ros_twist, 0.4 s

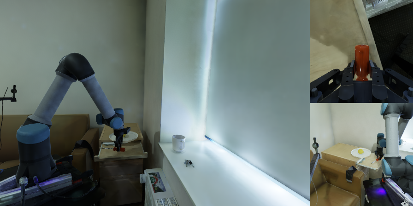R 512 33 54, 0 0 -100, -85 -52 0, 27. Camera -195 -844 549, 79 60 -13, 61 -79 2

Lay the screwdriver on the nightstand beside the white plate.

twist: {linear: {x: 0.003, y: 0.002, z: 0.016}, angular: {x: 0.01, y: 0.02, z: 0.01}}
gripper: {position: 0.000}
